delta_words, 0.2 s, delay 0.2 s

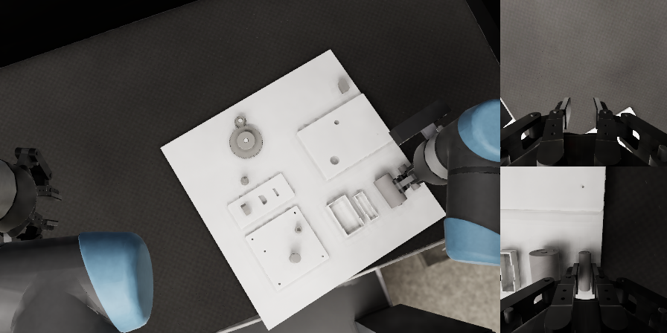R 292 801 152, 0 100 0, 84 0 54, 14. L -273 608 69, 0 100 0, 6 0 100, 28. Camera 833, 0 98 21, 100 0 0

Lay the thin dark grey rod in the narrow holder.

R up 2 near 1 tipaway 0 close 14 L close 1
